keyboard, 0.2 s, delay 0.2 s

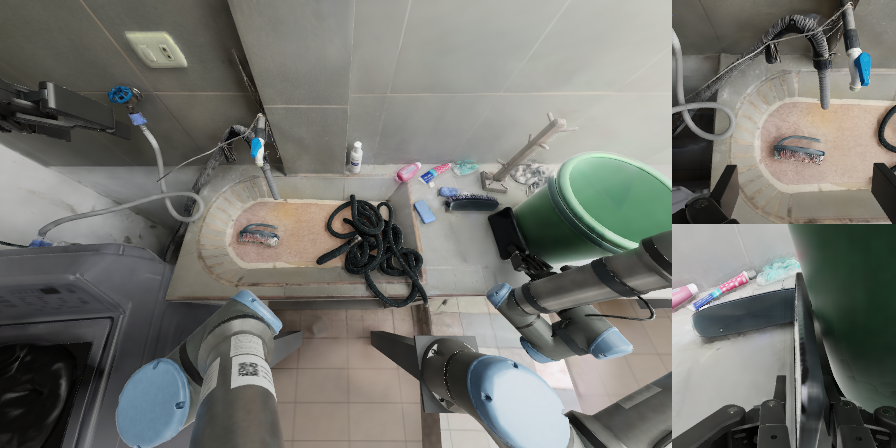R 616 692 219, -9 39 92, 97 25 -1, 25. L -357 233 255, 2 89 46, 100 -3 1, 87. Camera 750, 0 91 41, 100 0 0

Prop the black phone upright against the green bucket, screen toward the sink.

R> d2 r3 s9
